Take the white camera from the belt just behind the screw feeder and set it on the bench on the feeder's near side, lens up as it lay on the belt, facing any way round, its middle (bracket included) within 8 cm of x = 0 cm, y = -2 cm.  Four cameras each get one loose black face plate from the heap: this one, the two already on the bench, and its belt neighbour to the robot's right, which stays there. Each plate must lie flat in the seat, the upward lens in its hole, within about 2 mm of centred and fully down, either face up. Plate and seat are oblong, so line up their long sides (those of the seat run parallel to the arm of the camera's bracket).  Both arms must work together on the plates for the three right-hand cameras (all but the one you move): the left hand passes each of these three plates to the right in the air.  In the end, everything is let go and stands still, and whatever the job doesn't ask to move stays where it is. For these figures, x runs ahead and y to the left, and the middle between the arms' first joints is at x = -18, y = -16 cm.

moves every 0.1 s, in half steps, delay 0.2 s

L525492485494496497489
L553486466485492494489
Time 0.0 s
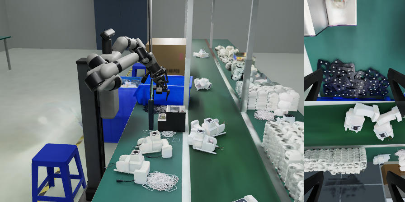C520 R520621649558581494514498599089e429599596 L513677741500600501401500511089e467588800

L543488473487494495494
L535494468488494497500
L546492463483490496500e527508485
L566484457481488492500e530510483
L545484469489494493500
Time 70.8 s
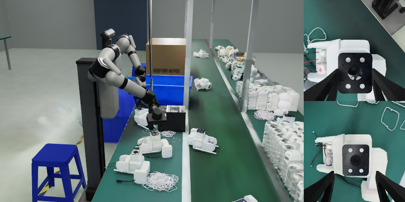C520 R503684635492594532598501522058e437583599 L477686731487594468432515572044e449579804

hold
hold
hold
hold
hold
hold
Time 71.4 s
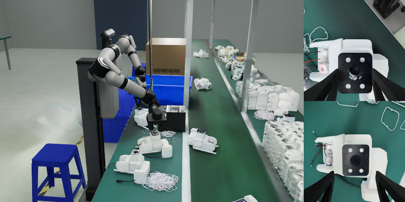C520 R503684635492594532598501522058e437583599 L478686730488594468432516572044e450580804

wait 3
L496502500498502500500
L492504501
L490504503498502500500
L494502503
hold
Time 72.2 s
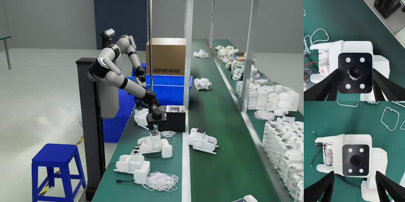C520 R503684635492594532598501522058e437583599 L477687730488593466433517572044e450580804

hold
hold
L500500504
hold
hold
hold
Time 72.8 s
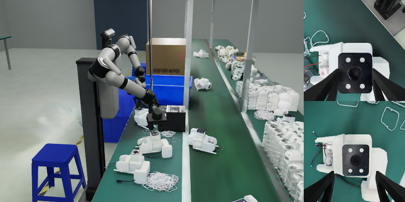C520 R503684635492594532598501522058e437583599 L476687730487593466434518573044e450580804

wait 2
L504498502
L506496503502500502500
L504496504
L506498501
L504498500
L504498500
hold
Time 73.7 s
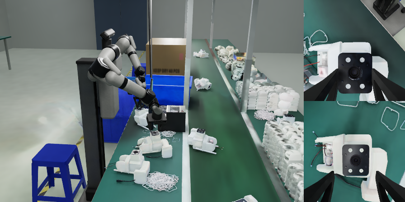C520 R503684635492594532598501522058e437583599 L477687730487593466433516573044e450580804

L502498498
L504498498
hold
hold
hold
hold
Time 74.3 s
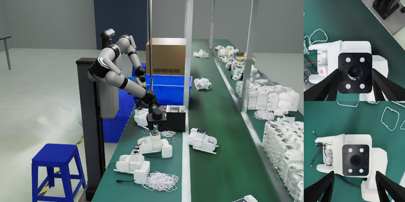C520 R503684635492594532598501522058e437583599 L477687730486593467433516573044e450580804

hold
L502498498498500500500
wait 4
L500500498498500500516
L500500500500500500516
L502500500500500500510
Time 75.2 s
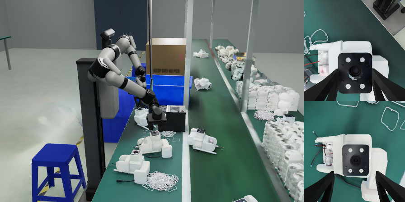C520 R503684635492594532598501522058e437583599 L477687730486593466433516573049e450580804

hold
hold
hold
L504482504
L511464509
L513462513
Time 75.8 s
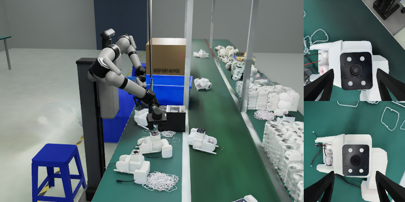C520 R503684635492594532598501522058e437583599 L477686730486593465433517572058e449579804

L509470511
L502484504
L500492500
hold
hold
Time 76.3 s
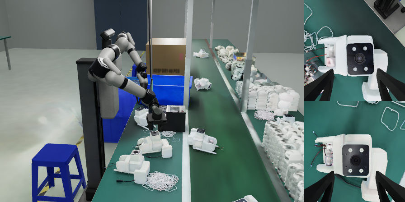C520 R503684635492594532598501522058e437583599 L480680732487593466433517572058e446575803

hold
hold
hold
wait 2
L493510511500500500460
L488518517500500500460
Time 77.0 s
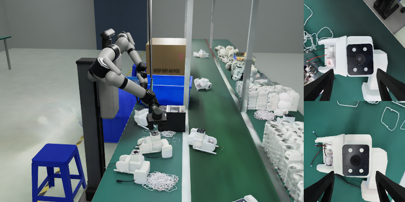C520 R503684635492594532598501522058e437583599 L480680732486593466433517573058e446575803

L486520520500500500460
L486520518500498500477
L489516513
L493512509
L494512505
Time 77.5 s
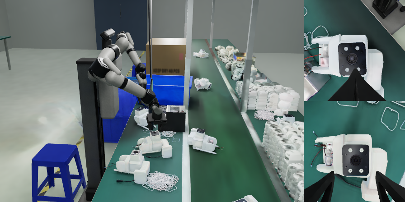C520 R503684635492594532598501522058e437583599 L478682735487593466433517572000e445575803

L496514504
L496516502
L496516502
L496514500e515502492
L496512500e513498491
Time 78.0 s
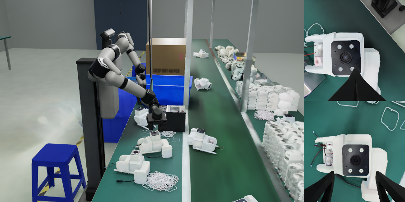C520 R503684635492594532598501522058e437583599 L477684736487593466433517572000e445575803

L516500498
L519494492497502494500
L502500496
hold
hold
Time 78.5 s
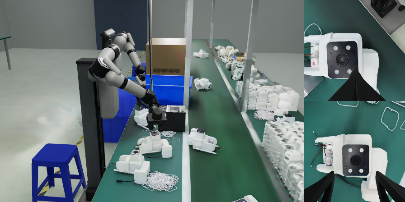C520 R503684635492594532598501522058e437583599 L477686737487593466433516572000e447575802

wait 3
L500502498
L502504498
L502506498
L502506500
L504506500
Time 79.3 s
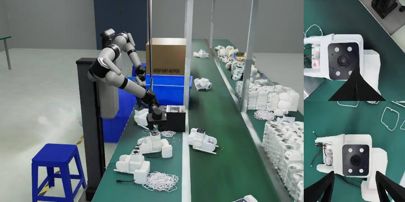C520 R503684635492594532598501522058e437583599 L476687736486593466433517572000e448576802

L504506500
L506506499
L506506499
L500500500
hold
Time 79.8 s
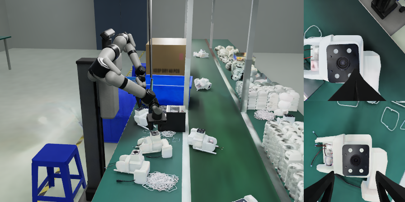C520 R503684635492594532598501522058e437583599 L476687736486593465433517572000e448576802

L500498502
L502498504
L502496502
L502496502
L507474493500500500540
L514452484500500500540
L520454482500502500540
L523470485502500498530
L511486493502500498516
L506492497502500498507
L504496502
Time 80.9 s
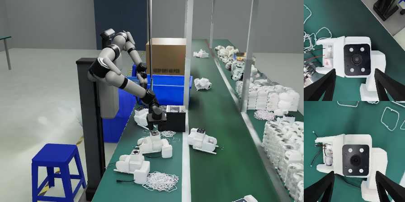C520 R503684635492594532598501522058e437583599 L479680732486592464432517572058e446574802

L504498502
L502498502
L502498502
hold
hold
hold
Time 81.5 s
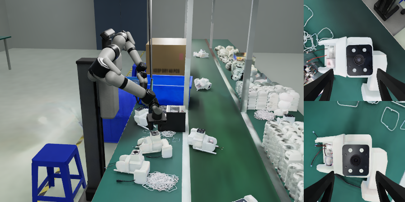C520 R503684635492594532598501522058e437583599 L479679732486593465432517572059e446574802

hold
L495508511500502500460
L492516519500502500460
L488520521500500500460
L486520518500498502477
L481516514
